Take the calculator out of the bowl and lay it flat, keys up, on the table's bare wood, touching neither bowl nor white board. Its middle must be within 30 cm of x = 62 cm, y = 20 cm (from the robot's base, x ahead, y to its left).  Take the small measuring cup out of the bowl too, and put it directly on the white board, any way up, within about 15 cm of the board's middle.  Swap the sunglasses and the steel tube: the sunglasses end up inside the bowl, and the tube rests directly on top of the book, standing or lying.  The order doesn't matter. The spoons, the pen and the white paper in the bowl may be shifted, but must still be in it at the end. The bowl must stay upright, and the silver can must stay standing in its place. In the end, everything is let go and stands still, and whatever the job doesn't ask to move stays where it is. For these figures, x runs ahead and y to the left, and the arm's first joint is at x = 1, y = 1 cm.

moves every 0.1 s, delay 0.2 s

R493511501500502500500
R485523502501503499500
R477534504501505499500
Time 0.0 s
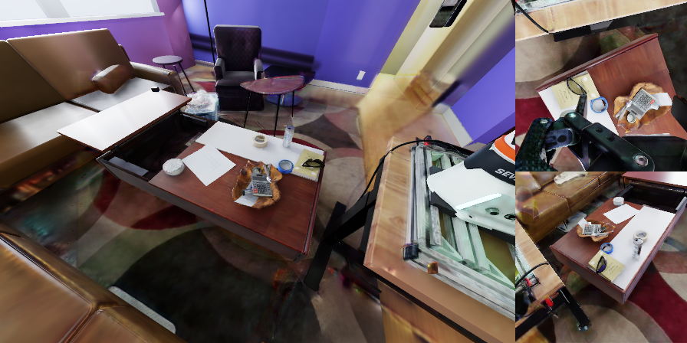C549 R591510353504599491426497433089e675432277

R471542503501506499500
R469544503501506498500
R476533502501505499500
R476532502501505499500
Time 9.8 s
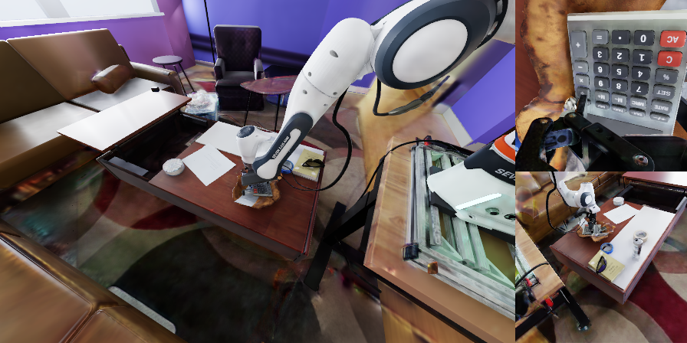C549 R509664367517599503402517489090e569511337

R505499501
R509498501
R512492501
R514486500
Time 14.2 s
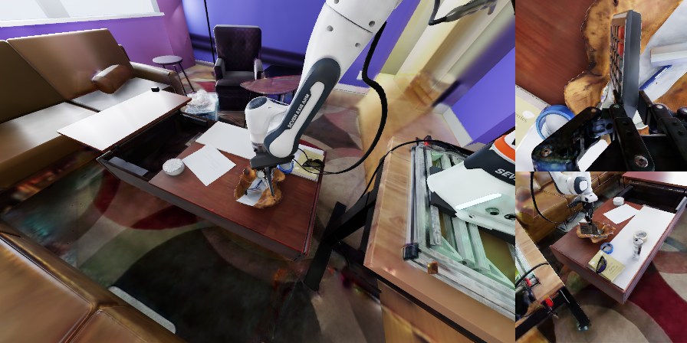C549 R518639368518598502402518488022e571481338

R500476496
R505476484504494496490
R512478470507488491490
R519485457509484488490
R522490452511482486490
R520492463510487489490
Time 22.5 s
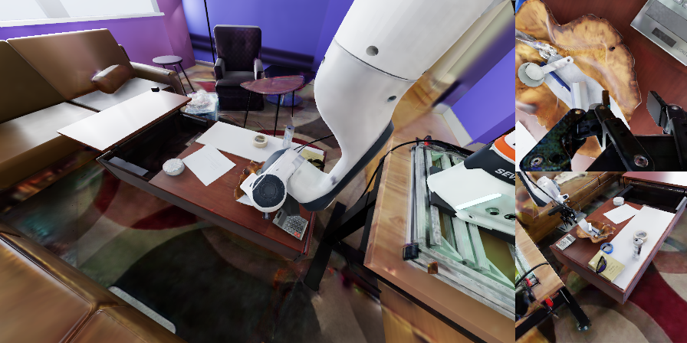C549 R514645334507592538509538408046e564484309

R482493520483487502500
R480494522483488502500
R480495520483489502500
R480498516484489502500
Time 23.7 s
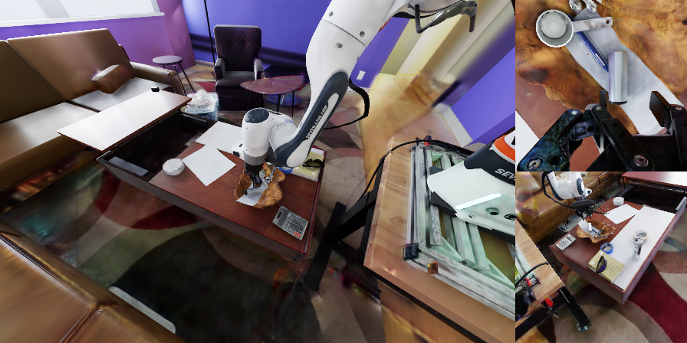C549 R500642355500600505532505406051e575489348

R496503497495496500500
R496503496496496500500
R498504495497497500500
R500504492498498500500
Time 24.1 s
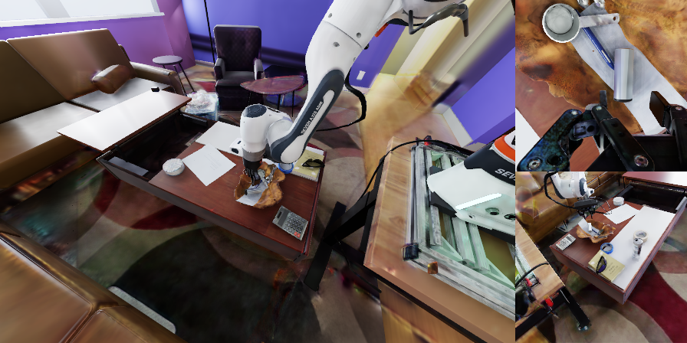C549 R499642358500600502535502406051e576491351

R501504490
R501503490
R501502490
R501501492
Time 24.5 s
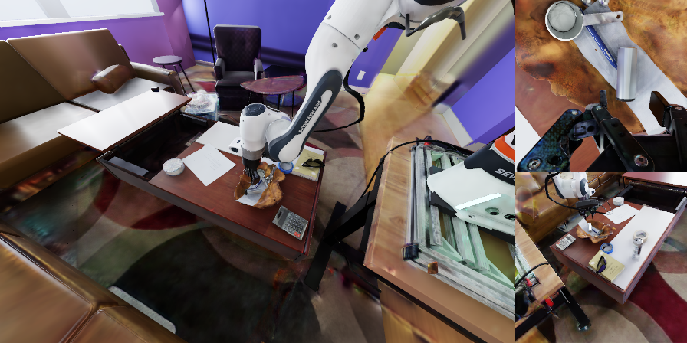C549 R498642358500600501536501407051e577492352

R501501495
R502500497
R502500498
hold
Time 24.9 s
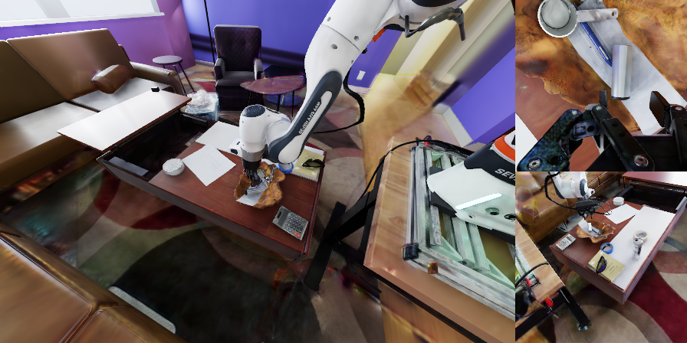C549 R498643356500600500537500407051e577492352

hold
hold
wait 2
R501499501
R501498502
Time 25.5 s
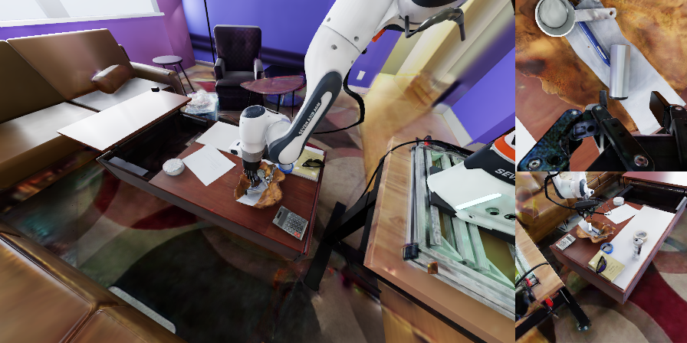C549 R499643355500600500537500407051e577492352

R500498502
R500498502
R500498501
R499498501
R499498500
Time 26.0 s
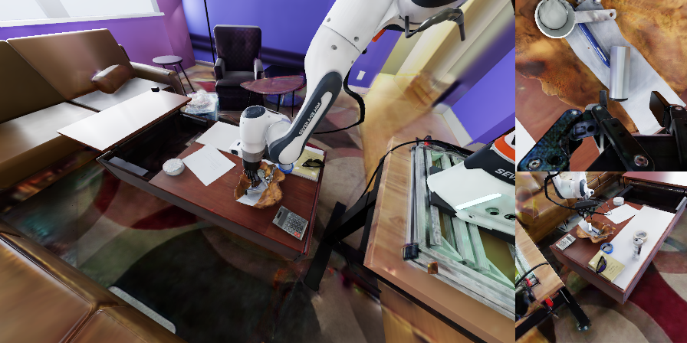C549 R499643356500600500537500407051e577492351

R499498500
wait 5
R501511500
R501523500500502500500
R500535499
R498542498
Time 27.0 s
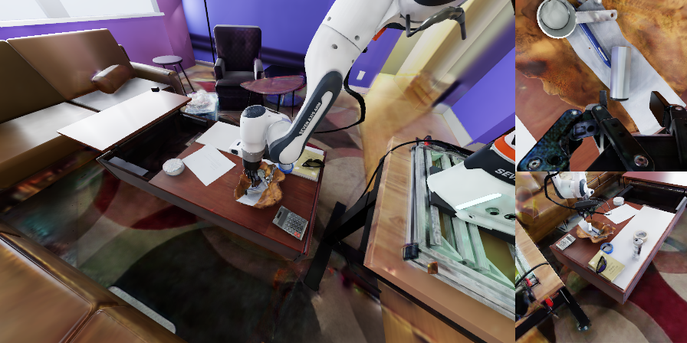C549 R500643356501600500537500407051e576493351

R494539499499503501500
R491536500499503501500
R489532502
R489525503
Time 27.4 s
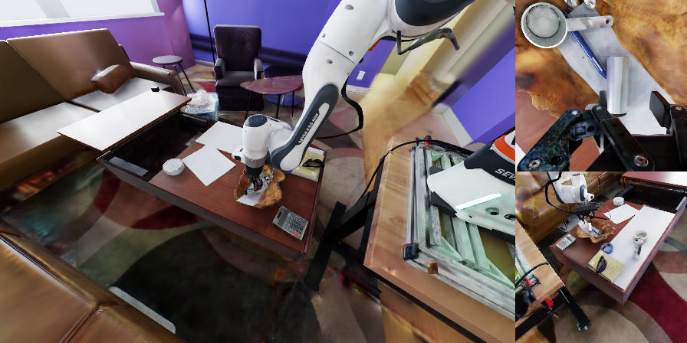C549 R502652355502600499536499407051e575498350

R490524503
R491523503
R491522503
R492521502
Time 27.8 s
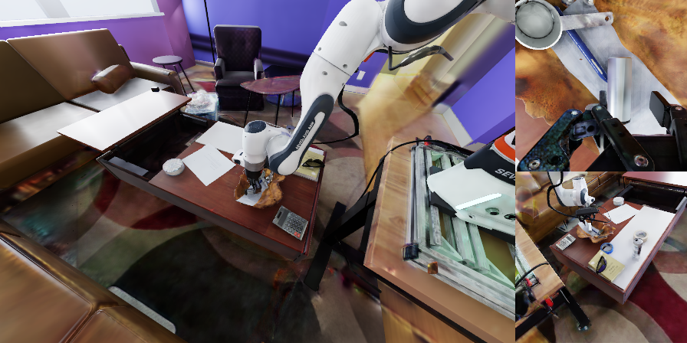C549 R501656355501600499534499406051e575503350

R492521502
R493521502
R493521502
R494519502
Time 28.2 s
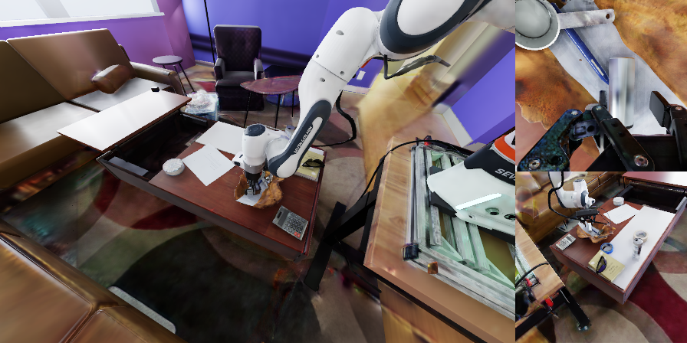C549 R501659355501600499534499406051e575506349

R494516503
R494513503
R494511503
R494511502
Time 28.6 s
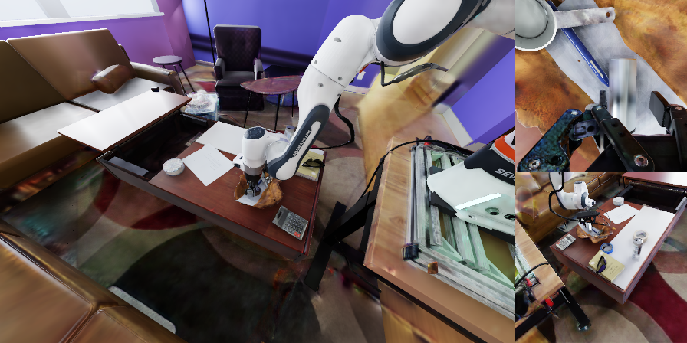C549 R500661355501600499534499406051e575508349

R495511502
R495510502
R496507502
R497503501
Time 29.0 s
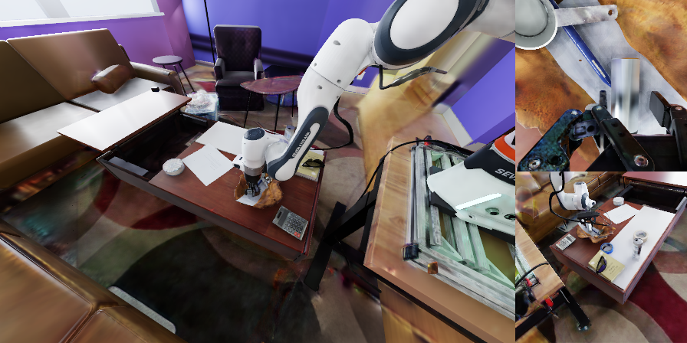C549 R500663355501600499534499406051e575510349

R498500500
R499498499
R500497499
R501497499
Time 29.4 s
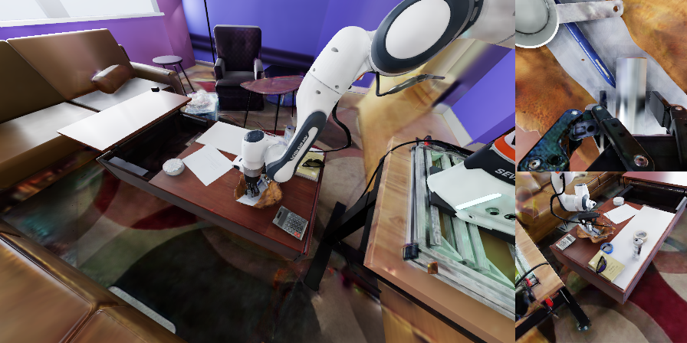C549 R499665356500600500534500406051e575513348

R502498499
R503498500
R503498500
R502498500
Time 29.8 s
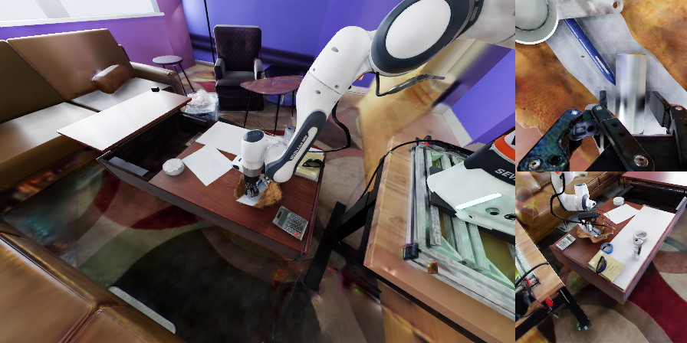C549 R498664355500600500534500406051e575513348

R502498500
R501498500
R501498501
R501498501500500500460
R501498501500500500460
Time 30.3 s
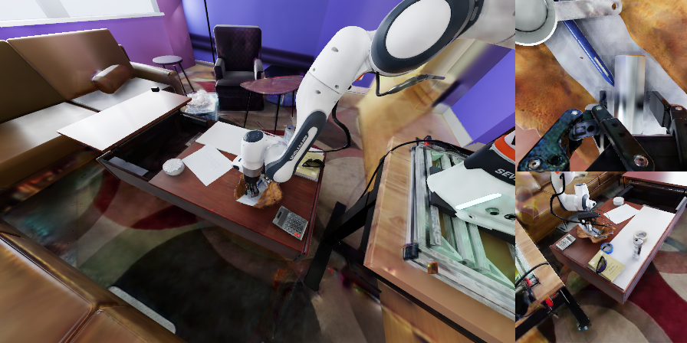C549 R499664355500600500534499406051e575513348

R501498500500500500460
R502499500500500500461
R502499499500500500470
R502499499500500500470
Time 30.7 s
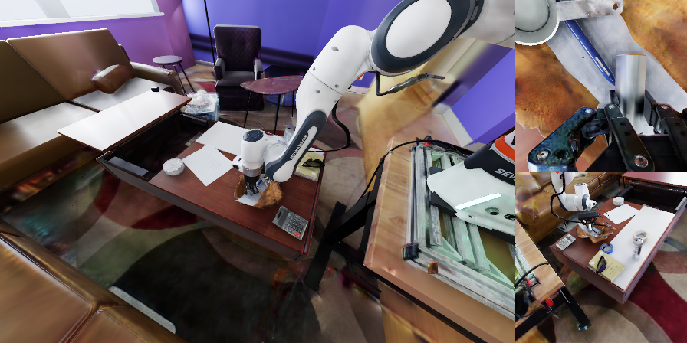C549 R499664356500600500534500406030e575512348

R502499499500500500470
R502499499
hold
hold
hold
